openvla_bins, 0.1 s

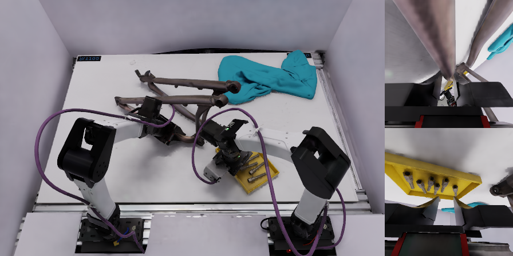R 167 91 987, 17 36 92, -74 -57 36, 41. L -49 32 1057, 46 13 88, 50 -85 -14, 28. Camera 953, -2 -51 -86

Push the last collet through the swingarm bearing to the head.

136 130 124 129 132 134 123 128 128 128 128 128 128 0
